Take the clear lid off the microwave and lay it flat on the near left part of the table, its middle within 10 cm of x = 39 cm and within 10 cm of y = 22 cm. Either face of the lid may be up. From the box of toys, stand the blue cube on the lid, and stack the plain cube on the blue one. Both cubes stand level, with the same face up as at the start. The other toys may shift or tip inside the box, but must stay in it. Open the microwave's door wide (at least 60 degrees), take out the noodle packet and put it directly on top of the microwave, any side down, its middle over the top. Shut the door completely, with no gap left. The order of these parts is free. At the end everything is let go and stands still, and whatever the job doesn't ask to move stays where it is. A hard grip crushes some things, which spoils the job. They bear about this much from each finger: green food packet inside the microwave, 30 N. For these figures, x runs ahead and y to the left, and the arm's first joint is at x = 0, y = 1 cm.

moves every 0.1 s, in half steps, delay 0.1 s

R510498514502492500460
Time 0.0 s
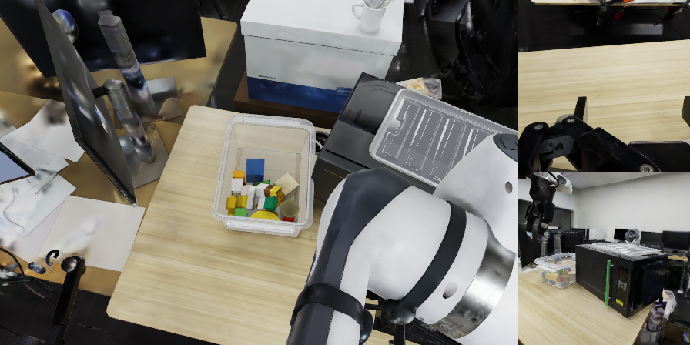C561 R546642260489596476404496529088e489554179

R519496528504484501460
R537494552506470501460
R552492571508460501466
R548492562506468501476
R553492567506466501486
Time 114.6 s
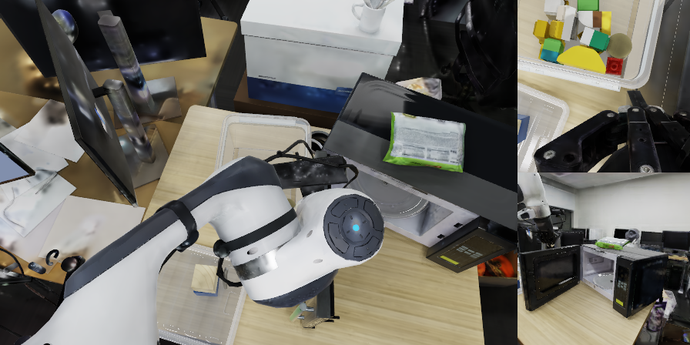C561 R521663308495592538599500513000e445568202

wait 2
R522504492500502500500
R548504484504504501500
R572506475510506502500
R585508467516508503500
R586510463520508504500
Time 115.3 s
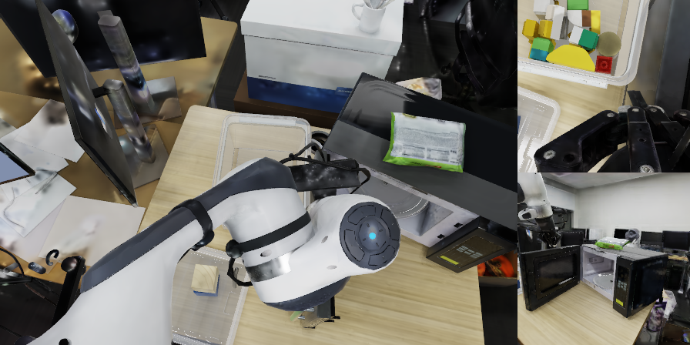C561 R527663307496592540599499511000e447567203

R591512458524510502500
R589514455530512503500
R579516458530512503500
R581518460532514504500
R582518462534516502500
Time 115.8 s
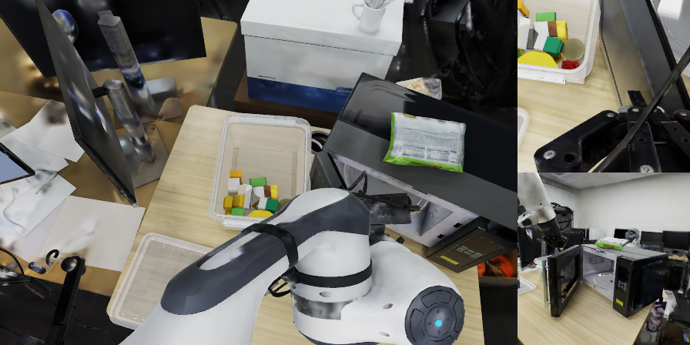C561 R544663301499583556600499504000e455563204

R573518469530514503500
R578520472530514501500
R584522477532516502500
R573522481528514501500
R579526482530514501500
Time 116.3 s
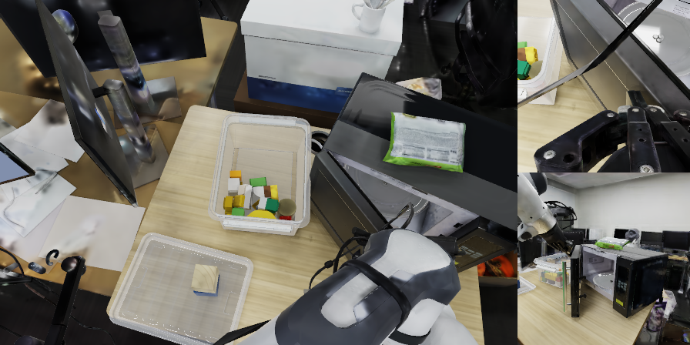C561 R559663297505568573600498495000e467559204

R583526489533516500500
R574522495530514501500
R579522502532512502500
R582522509535512500500
R567522510530510501500
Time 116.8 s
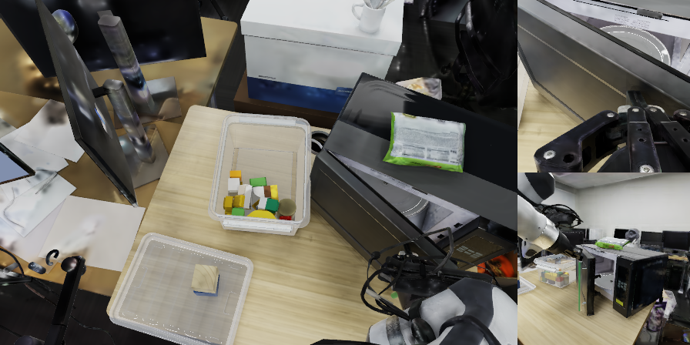C561 R575664295515552584599497484000e483556204

R563524513526508503500
R556526518522508504500
R546522527515504505500
R535522533509502506500
R524522533503500505500
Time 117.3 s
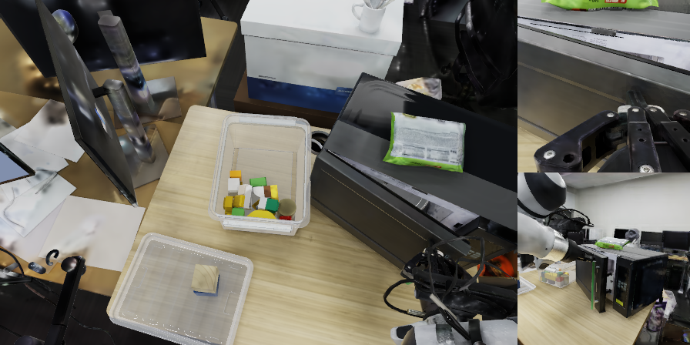C561 R587664297521538590598498478000e501556201

R519524532
R515528529497500506500
R511532530495500507500
R504530525495500507500
R506524532495500507500
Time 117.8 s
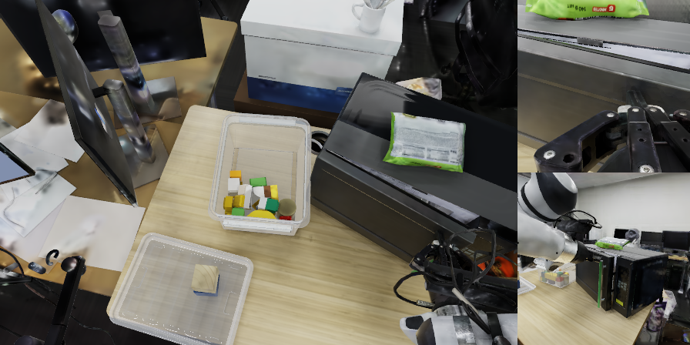C561 R592664301522535591597498478000e509558199

R500500500500500500500
hold
hold
hold
R500502510
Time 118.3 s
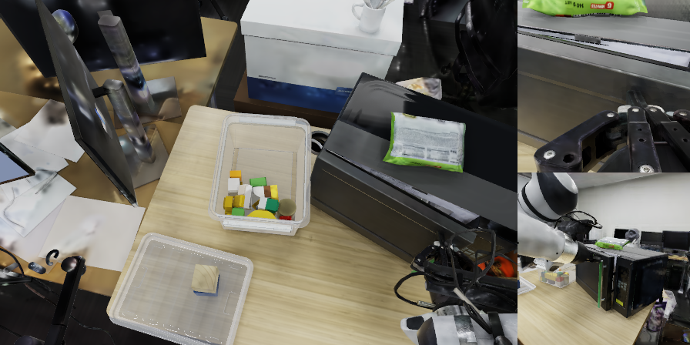C561 R593665300522536591597497478000e510558199

R502504521501500504500
R505506529
R510510536499500506500
R510510536499500506500
R511512543499500508500
R510514545499498508500
R510514547499498508500
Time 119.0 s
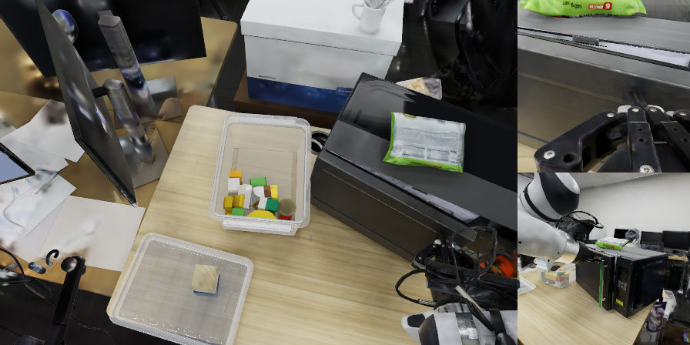C561 R593665301522536591597497477000e511558199

R509516548499498508500
R507518548499498508500
R504520545499498508500
R497528530497498508500
R489536514492498509500
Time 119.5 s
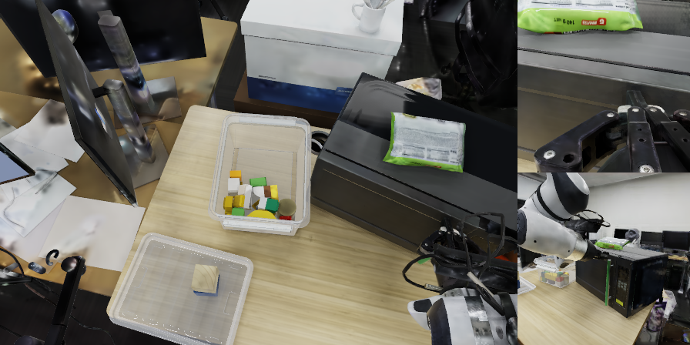C561 R597663307522534591597499477000e516560199

R487532514495498507500
R487530514493498505500
R487528514495498505500
R487528514495498505500
R488524512495498505500
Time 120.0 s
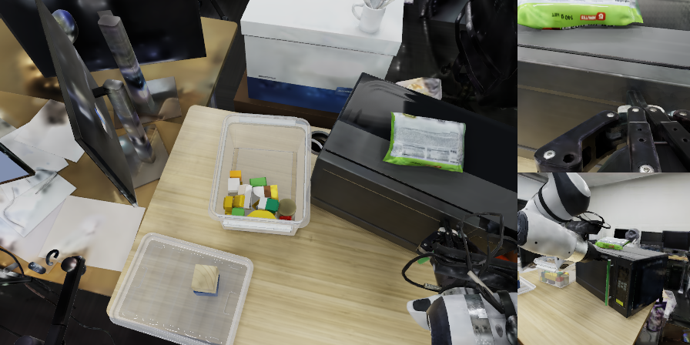C561 R597664307522535591597499477000e518560199

R500500500500500500500
hold
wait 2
R488496486
R476496473500498500500
R456492451498498502540
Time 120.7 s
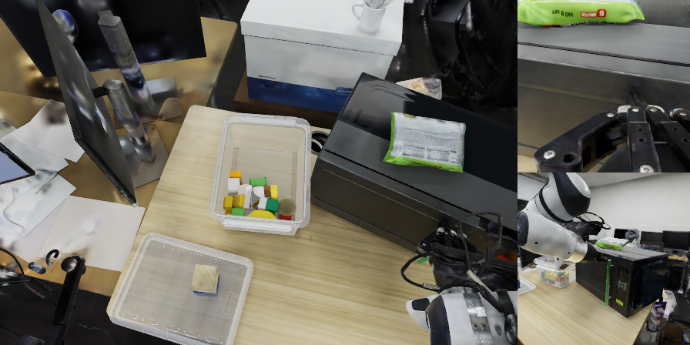C561 R596665307522536591597500477000e517560199

R439488434494496501540
R432492427491496502540
R421480420487496504537
R415468417483494505528
R421466420483494505518
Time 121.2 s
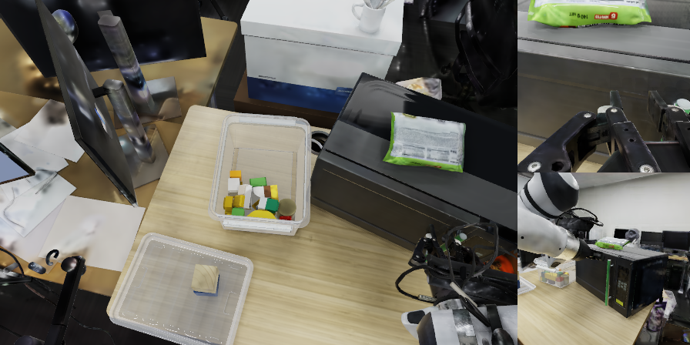C561 R591662302520536591598499479035e507557200

R432468425483496505509
R448482438487500504500
R460496450491502504500
R468506462495500505500
R476512467497500508500
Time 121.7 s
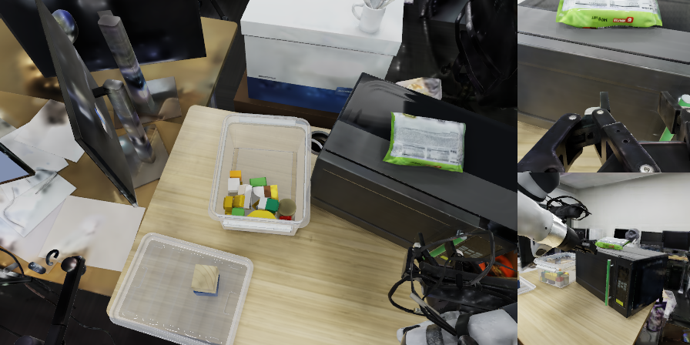C561 R584656296519541589598497481050e487556203

R479512472497500508500
R481512472497500508500
R484508479
R486502485
R491500494
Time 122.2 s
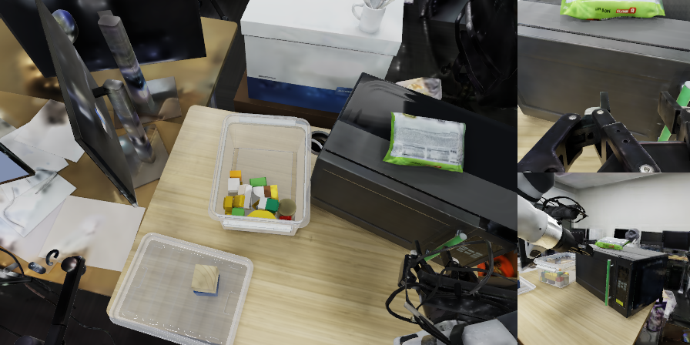C561 R582657292517543589598500481050e484556204

R496498499
hold
hold
hold
R504502501
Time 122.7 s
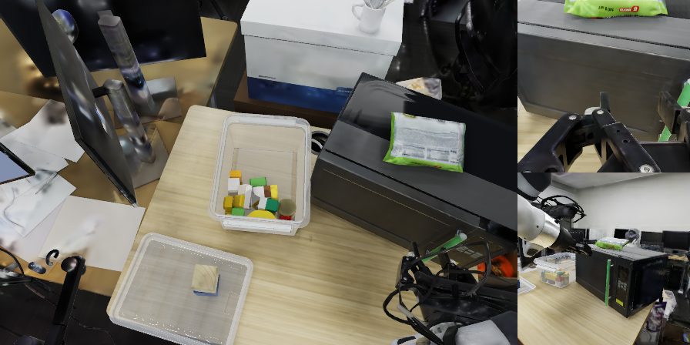C561 R580657292517544588598500481050e482556204

R504502503
R504502501
R504502503
R504502503
R504502503
R504502501
hold
R504500501
R504498503
R504498501
hold
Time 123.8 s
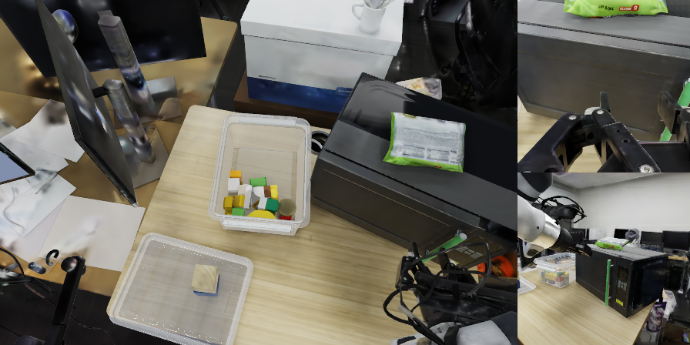C561 R581657292517543589598501481050e482556204

hold
hold
hold
hold
hold
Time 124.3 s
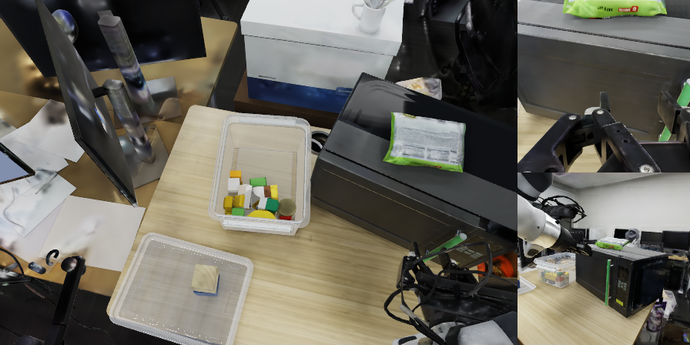C561 R581657292517543589598501481050e483556204

done
